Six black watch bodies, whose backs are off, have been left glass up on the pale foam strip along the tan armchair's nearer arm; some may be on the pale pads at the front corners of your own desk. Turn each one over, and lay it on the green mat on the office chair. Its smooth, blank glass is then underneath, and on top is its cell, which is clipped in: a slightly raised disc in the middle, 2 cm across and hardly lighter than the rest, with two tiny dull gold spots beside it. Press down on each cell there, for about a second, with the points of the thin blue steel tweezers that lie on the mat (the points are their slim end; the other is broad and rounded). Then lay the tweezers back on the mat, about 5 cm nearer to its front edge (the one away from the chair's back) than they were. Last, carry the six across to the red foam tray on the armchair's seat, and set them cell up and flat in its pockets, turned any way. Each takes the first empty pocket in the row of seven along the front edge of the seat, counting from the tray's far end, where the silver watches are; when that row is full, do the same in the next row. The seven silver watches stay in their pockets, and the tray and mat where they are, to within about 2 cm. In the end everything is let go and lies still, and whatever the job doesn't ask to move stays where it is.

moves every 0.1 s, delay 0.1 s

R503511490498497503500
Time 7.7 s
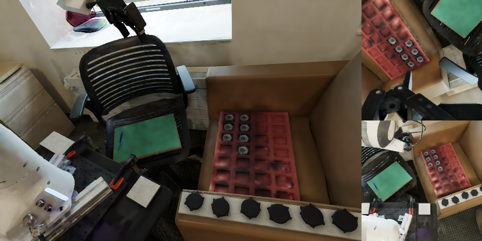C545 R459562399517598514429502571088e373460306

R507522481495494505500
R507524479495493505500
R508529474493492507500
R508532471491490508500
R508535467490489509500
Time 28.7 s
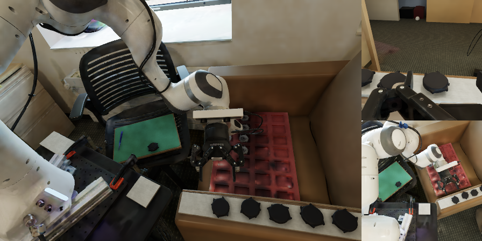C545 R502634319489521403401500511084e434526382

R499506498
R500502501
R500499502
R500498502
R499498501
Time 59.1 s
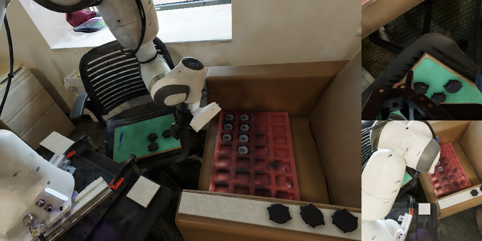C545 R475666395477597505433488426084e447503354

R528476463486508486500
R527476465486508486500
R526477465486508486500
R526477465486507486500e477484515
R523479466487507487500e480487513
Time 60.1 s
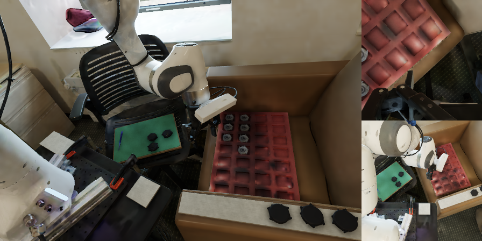C545 R497653370505596473419488443084e432495367

R519486467486506490500
R521487466485506489500
R523489463483506488500
R521492467484505489500
R524492467483505489500
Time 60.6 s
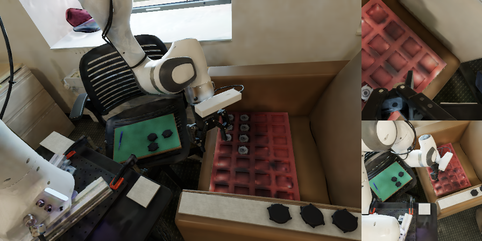C545 R504645357514589456413490451084e425496374

R527491466482505488500
R526492469484504489500
R528491467483504488500
R529490465481504488500
R526492470483504489500
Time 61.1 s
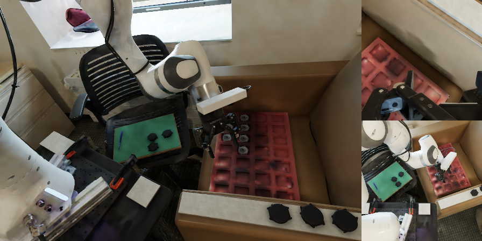C545 R513639344522576438409493459084e420504382

R528492469481503489500
R529491466480503488500e502540517
R526493470482502490500e504536513
R527492468481502489500
R528490466479502489500
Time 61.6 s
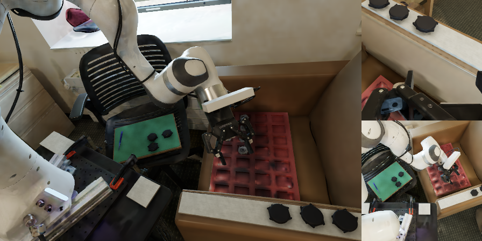C545 R521634334527559424407496464084e419514388

R525492471482502490500
R526494470481501490500
R526496469480501490500
R524497470481500491500
R521505473483499493500
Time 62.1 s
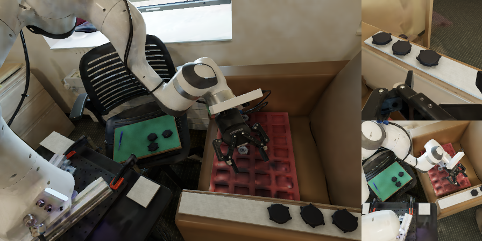C545 R528629323529540413405499468084e419526391

R517512477486499494500
R514515480489499495500
R512516482491499496500e515529494
R511515483493500497500
R509515484494500498500
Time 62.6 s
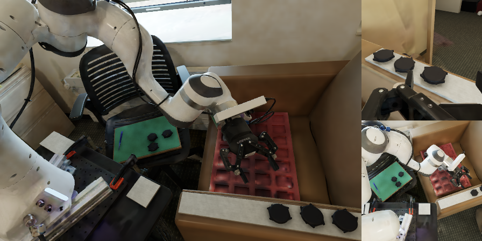C545 R532630318531528409405500467084e420537392

R508516485495501498500
R507516486496500499500
R506517487496500499500
R504516488496500499500
R503515490e517505490
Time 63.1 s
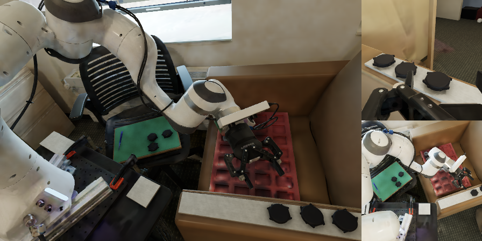C545 R534631314532523408405500467084e422541391

R502514492e516501491
R501513493
R500513494
R499512494
R499511495
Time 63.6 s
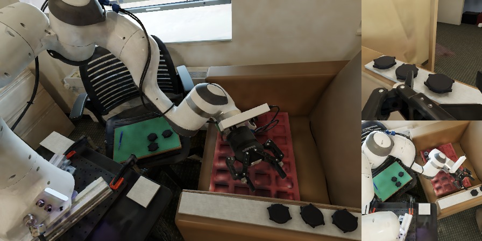C545 R535632313533520408406500467084e424543390

R499508497
R499503499
hold
R498499502
R497499502
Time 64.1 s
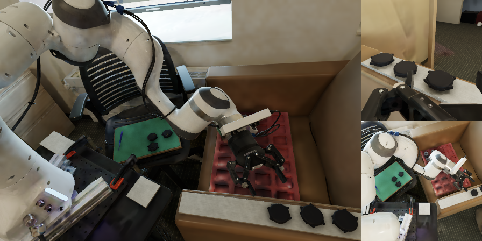C545 R535635312532520407405500467084e427543389

R497499500
R498499499
R498499498
R498499498
R498499498
R498499499
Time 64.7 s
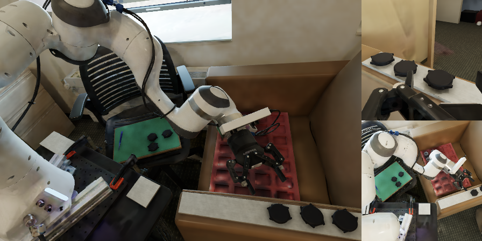C545 R535635312531520407405500468084e427542389

hold
hold
hold
hold
hold
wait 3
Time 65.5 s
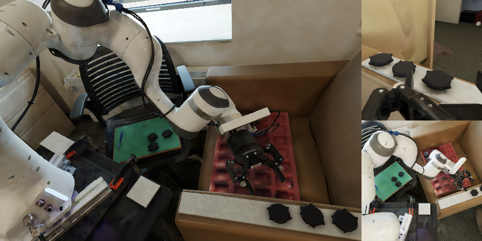C545 R534635312531520407405500468084e427542389

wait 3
R504507492
R507514484
R510521476501500500490
R513528469500500500490e525519482
R515529469500500499486e527520480
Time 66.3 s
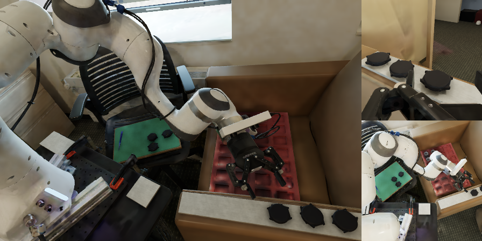C545 R534637308531521407405499468073e428543387

R516530473500500499495
R515523483500499498495
R513516492
R510512498e511508490
R508510501e510504491
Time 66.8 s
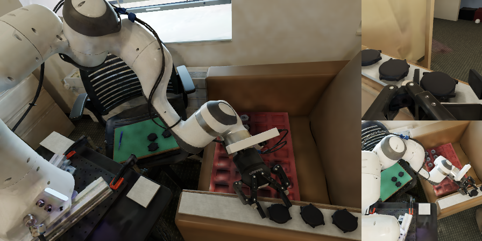C545 R537643301531522407405498468068e434546383

R507509500500500498495
R505506497500501499495
R503502497499501499460
R501500498499501499460
R499500499499501500460e506496496
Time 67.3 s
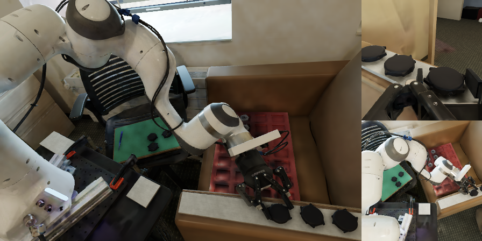C545 R539645301532522408405500468055e436546381

R498501501499500500460e505495496
R496489505503500502460
R494478509508500503460
R484467521515502506460
R473461530522504510490
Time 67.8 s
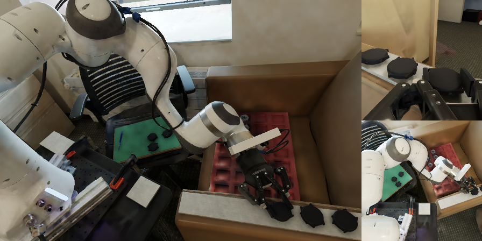C545 R540643302532521408406501467046e437543380

R461469537524505513490
R451481541525506515490
R450493536522505514490
R449502534521505514490
R450507532520505515490
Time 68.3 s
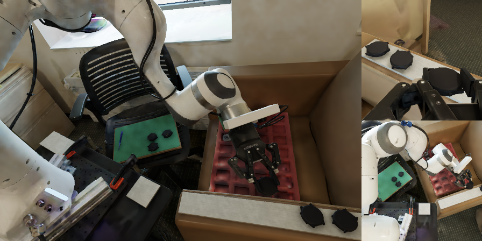C545 R532633315524544413404498472046e435519379

R454508528518504514490
R455507530518504514490
R455506531519503514490
R456505530518503514490e496458475
R455504532518502515490
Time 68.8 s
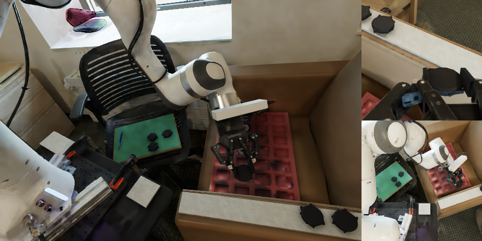C545 R519637328512563423404489475046e434505373

R453504532518502515490
R453504531517501515490
R452504532517500515490
R451505533516499515490
R451506533516499515490
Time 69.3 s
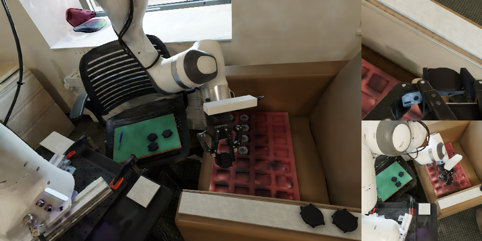C545 R507639342502577437406480473046e434496366

R451507533516498514490
R452507533516498514490
R453508533516497514490
R462506523513497511490
R463507522513497510490
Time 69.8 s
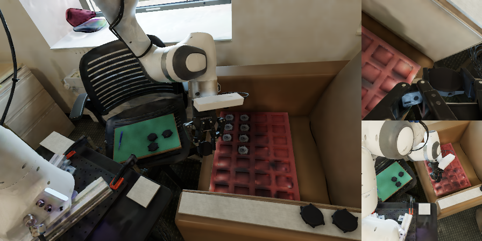C545 R495641355492585449410472468046e433491362

R462509524514496510490
R459511529516495510490
R465510523513496508490
R464510524513496508490
R463511525513495509490
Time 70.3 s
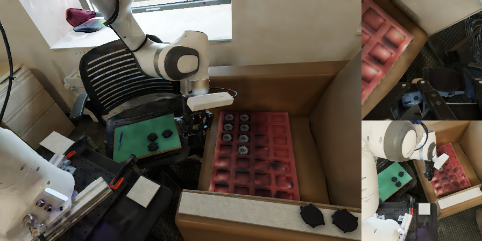C545 R485644367484591461415467459046e434489359

R460512529515494509490
R466511522512495507490
R466511522512495507490
R465512524513495507490
R462514528515494508490
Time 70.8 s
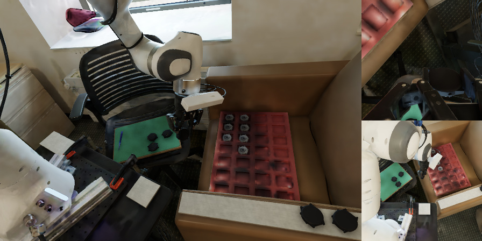C545 R475647379477593472420466450046e435489358

R468513520512495506490
R468515520512495506490
R467518522512494506490
R463521527513494507490
R468521521511495506490
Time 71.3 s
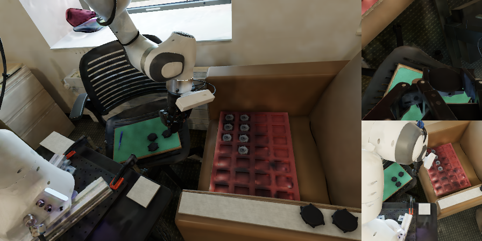C545 R466649391472595484427468440046e436490356

R468523521511495506490
R468524523512494506490
R466526527513494506490
R471524521511495505490
R471525522511495505490e517521499
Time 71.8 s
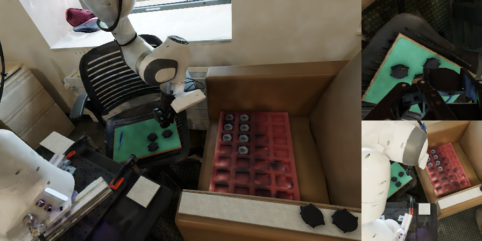C545 R457653401467594494433472432046e439493355

R471526525512495505490
R469528530513495505490
R474526523511496504490
R473528524511496505490
R471529526512496505490
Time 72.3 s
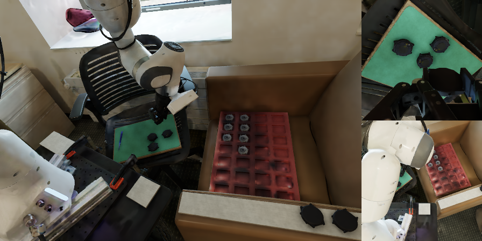C545 R449657412462593504439478424046e444499355

R468530531513495505490
R472528524511496505490
R471529524511496505490
R471530526511497505490
R468532530512496505490
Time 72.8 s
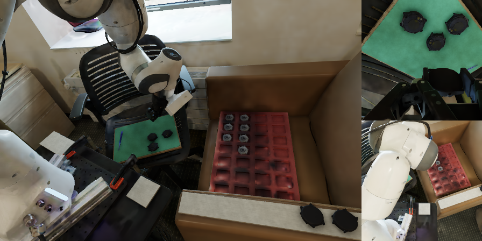C545 R441662424457589513444486418046e449507355

R471529523510497504490
R470533523510497505490
R469536524510497506490
R468539527511497507490
R472536520509498506490
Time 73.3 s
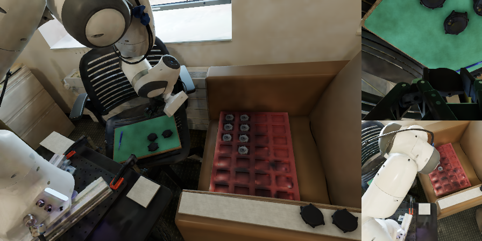C545 R434667435452585522449493414046e453518355

R473543517509499506490
R473549515508499507490
R473552514508499507490
R474549511507499506490
R476547506505499506490
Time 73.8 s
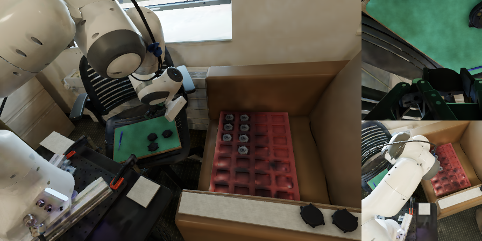C545 R429678445446578531450499413046e456535356

R478543502504498505490
R479539498502498505490
R479535496502497505490
R478532494501497504490
R478529493501497504490
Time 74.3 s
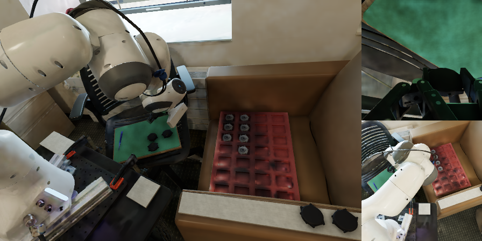C545 R428687448443575535449501414046e456547355

R477527492500497503490
R477526491500497503490
R477526490500497503490
R476525490500497503490
R477523489500496503490e493514508
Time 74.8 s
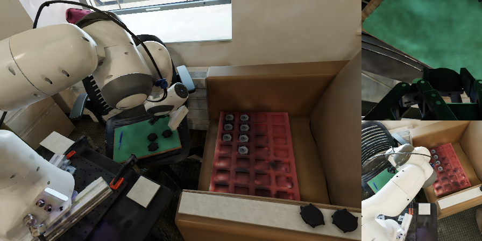C545 R428690449442573536448501414046e456551355

R476520488500496502490e494511508
R477518488499497502490
R477517488498497502490
R477516488498497502490
R476517488498497502490
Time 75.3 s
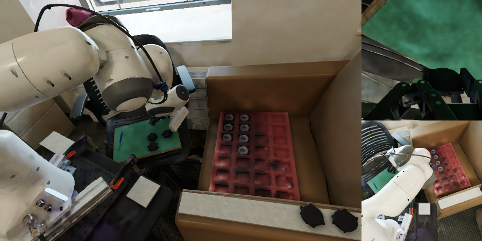C545 R427692449441572537449502414046e455554356

R480516488498497501490
R486513491
R495507495
R500503498
R500502498
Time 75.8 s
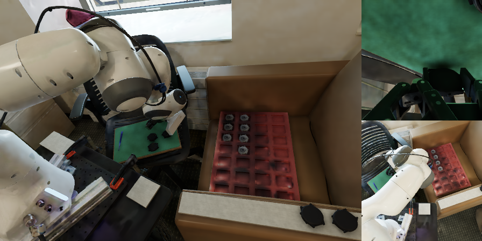C545 R422695447439571534451500413046e454555357

R500502498
R500502498
R500502498
R500502498
R500502498
R500502498
R500502498
R500502498
R500502498499500499518
R500501497499500499518
R500501497499500499518
R501499499500500499512
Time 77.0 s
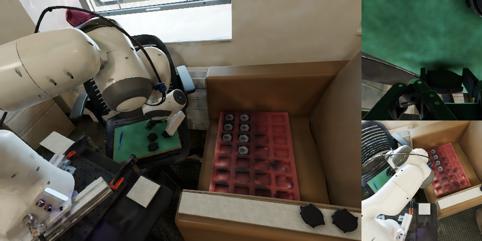C545 R422696446439572533452500412057e454555357

R505483501499502498507
R508470501499503496500e504464503
R513449490495504492510e505435503
R517432479491503489507
R519434464488502488508
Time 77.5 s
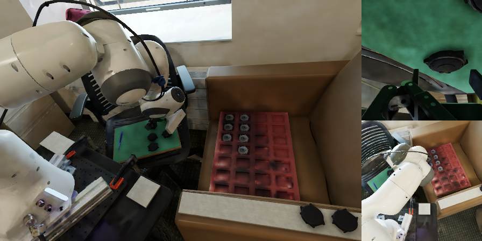C545 R424692447443575535449501414072e454549359

R521442452485502489500
R521453445484503489500
R514466453487503492500
R513472454487503493500
R513475454487504493500
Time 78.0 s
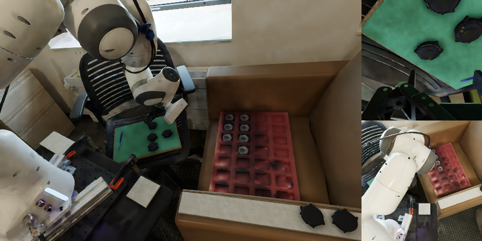C545 R433677436454585525447496416078e452525360

R516476451486504493500
R513478460489504494500
R514476460488504494500
R514475459488504494500
R516474454486505493500
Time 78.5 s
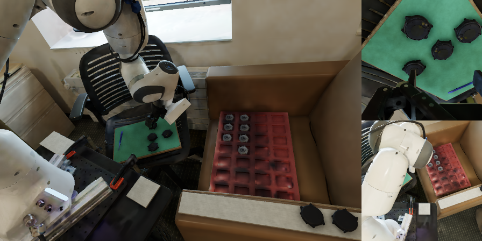C545 R441672421463592514442489419078e447512361

R510476461488504495500
R510476460488504496500e481465498
R511475458487504496500e480466498
R514475453486505495500
R510478459488504496500
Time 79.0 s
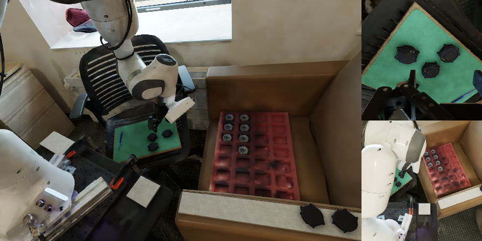C545 R449667410471595505438485423078e442503363

R510478459487504496505
R511478458487504496505
R514477454485505495500
R510480461488504496500
R511480461488505496500
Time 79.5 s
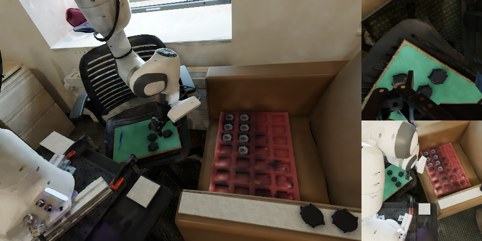C545 R458662397478597493432480429083e435496365

R512480459487505496500
R515479455486506495500
R510482462488505496500
R511482462488505496500
R513482460487505495500
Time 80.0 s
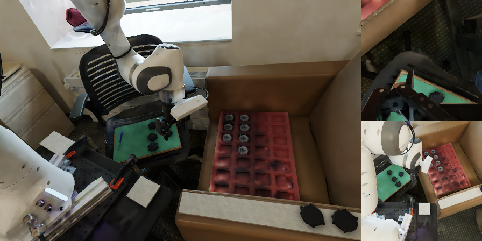C545 R467656385486597481426477437083e429492367

R517481456486506494500
R512484463488505496500
R512484463488505495500
R515484462488505495500
R519484458486506493500e495495500
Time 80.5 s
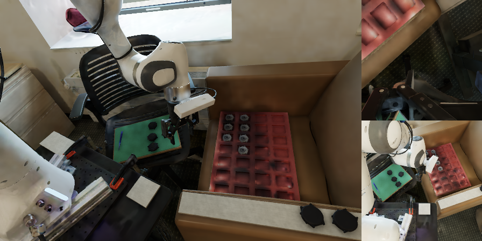C545 R477651373494595469421476444083e426490369

R514486465488505495500
R517487465488505495500
R521486465488505494500
R526485462486506492500
R521489467488505494500
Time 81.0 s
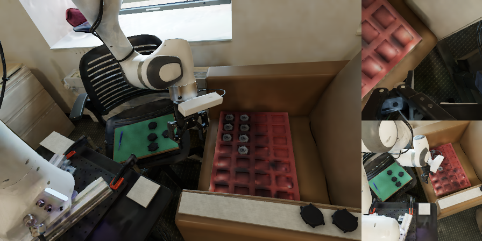C545 R485646363500591459416477450083e424490370

R522492467487504493500
R525494465486504493500
R530494461484504491500
R525497466486504493500
R527497466486503492500
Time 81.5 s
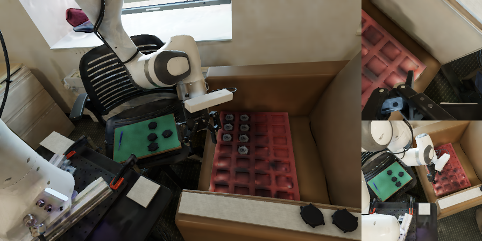C545 R497641353508584447412481457083e422492373

R529496465486503492500
R533494462484503491500
R527496467486503493500
R529496467486502492505
R531496466485502491505
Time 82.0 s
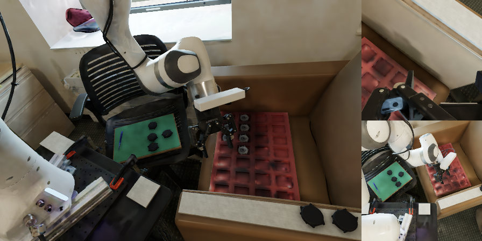C545 R508637344515576437409485461084e423498378

R535495463483502490500
R528497468485502492500
R530498468485501492500e511530510
R532497467484500491500e512533509
R537495463483500490500
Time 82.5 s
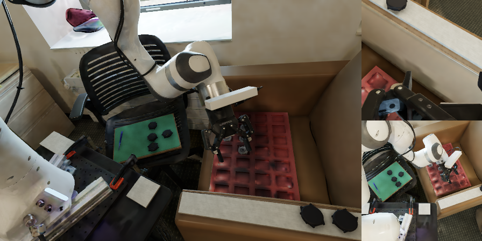C545 R521634336523565427408491463088e424507382

R529498468486501492500
R530499468486500492500
R532499467485500491500
R537497465483499490500
R528499469486500493500
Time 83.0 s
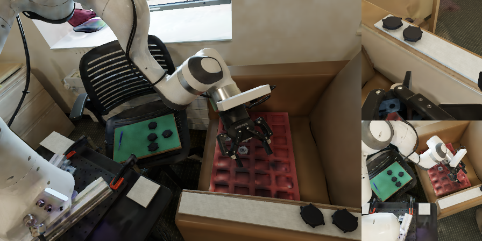C545 R533630328531552420407497462088e426516385

R530501468485499493500
R531503467485499492500
R534502465484499492500
R528505467486500493500
R522513467488500495500
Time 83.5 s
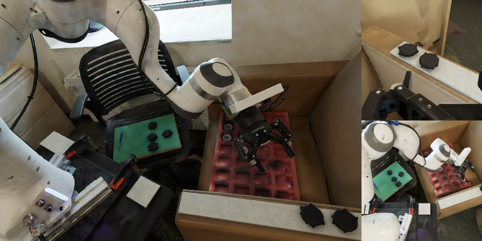C545 R545626322538537415409500459088e428528386

R516518468489501496500
R512521469490501497500
R509520470491502498500
R507519472493502498500e520522486
R505517474494502498500e519516485
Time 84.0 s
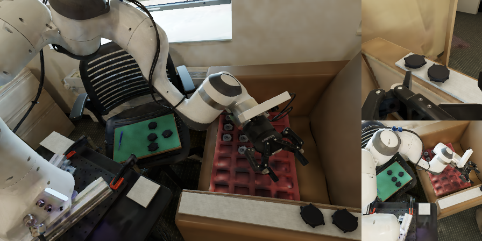C545 R551630317540527413409500458088e431538385

R504516475495502499500
R502517476495503499500
R500518476496503499500
R499519477496503500500
R497518479497503500500
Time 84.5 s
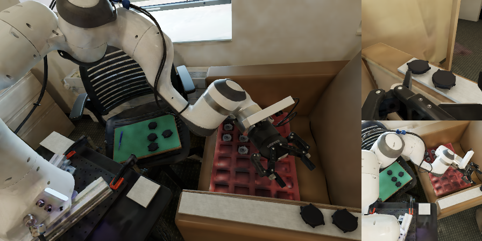C545 R554631314542523412410501457088e434542384

R495516480497503500500e515503488
R494514481498503500500e514501488
R493513482499503501500
R493512482499504501500
R492512483499504501500
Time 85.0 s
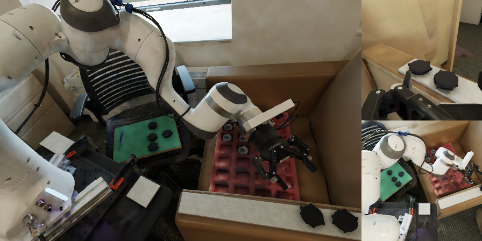C545 R554632313542521412410501457088e435544383

R493511485500503501500
R496508490
R498503496
hold
R498498503
